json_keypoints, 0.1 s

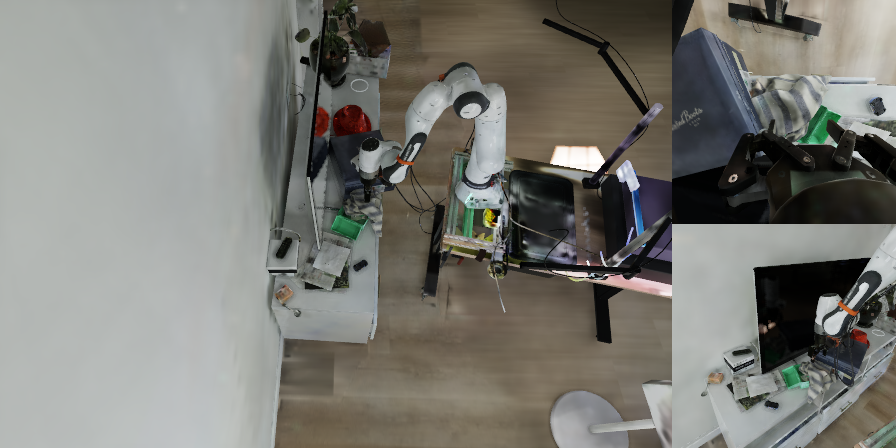R 453 141 674, -2 0 -100, -19 98 1, 88. Camera 308 1256 2320, 13 -49 -87, -97 -25 0
{"arm": {"points": [455.6, 140.8, 793.7, 463.4, 88.4, 673.2, 442.8, 194.2, 674.1]}}

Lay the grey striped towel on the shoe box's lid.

{"arm": {"points": [464.3, 138.9, 790.0, 473.0, 85.9, 669.9, 453.7, 192.0, 670.1]}}
